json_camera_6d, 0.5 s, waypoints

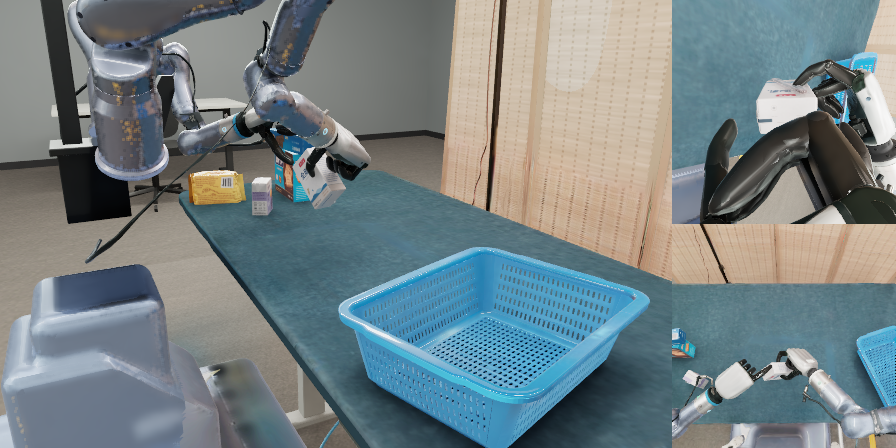R -30 -103 1102, -58 30 75, 74 -18 65, 39, tips -19 93 118, -34 127 135, -34 78 85, -46 79 69, -62 78 62. L -75 -161 1141, 47 83 -31, 48 -54 -69, 93, tips 27 77 133, 37 155 133, 37 79 83, 48 81 66, 63 82 57. Camera 414, 0 -95 -30
{"right": {"position": [-0.030, -0.103, 1.102], "rotation": [-0.332, -0.936, 0.120, 0.741, -0.181, 0.647], "gripper": 0.039, "thumb": [-0.019, 0.093, 0.118], "index": [-0.034, 0.127, 0.135], "middle": [-0.034, 0.078, 0.085], "ring": [-0.046, 0.079, 0.069], "little": [-0.062, 0.078, 0.062]}, "left": {"position": [-0.075, -0.161, 1.141], "rotation": [0.738, -0.178, 0.651, 0.482, -0.535, -0.694], "gripper": 0.093, "thumb": [0.027, 0.077, 0.133], "index": [0.037, 0.155, 0.133], "middle": [0.037, 0.079, 0.083], "ring": [0.048, 0.081, 0.066], "little": [0.063, 0.082, 0.057]}}

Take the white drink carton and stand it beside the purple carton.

{"right": {"position": [-0.030, -0.103, 1.102], "rotation": [-0.333, -0.935, 0.119, 0.741, -0.181, 0.646], "gripper": 0.000, "thumb": [-0.020, 0.093, 0.118], "index": [-0.034, 0.127, 0.135], "middle": [-0.034, 0.078, 0.085], "ring": [-0.046, 0.079, 0.069], "little": [-0.062, 0.078, 0.062]}, "left": {"position": [-0.051, -0.123, 1.127], "rotation": [0.731, -0.179, 0.659, 0.493, -0.528, -0.691], "gripper": 0.095, "thumb": [0.026, 0.077, 0.132], "index": [0.038, 0.154, 0.133], "middle": [0.037, 0.079, 0.083], "ring": [0.048, 0.081, 0.066], "little": [0.063, 0.082, 0.057]}}
